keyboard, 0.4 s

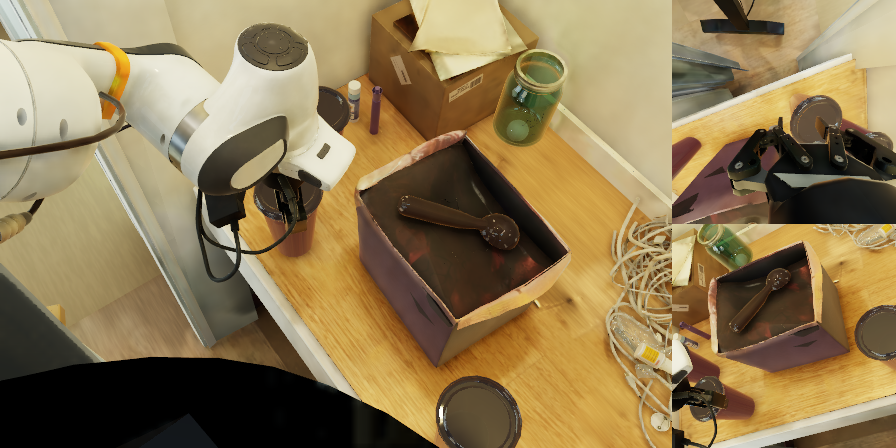R -70 787 477, -2 100 6, -27 -6 96, 61. Camera 958, 0 87 50, 100 0 0

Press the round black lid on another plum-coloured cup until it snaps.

> a3 f8 s3 x1
